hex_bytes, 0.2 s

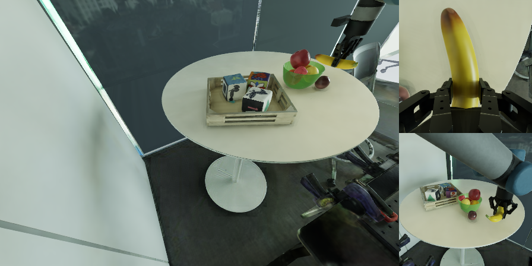R 607 312 698, 0 100 0, 90 0 44, 33. Camera 379, -7 72 70, 100 9 0

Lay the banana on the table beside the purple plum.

8027FB7F37FF8037F7FEC
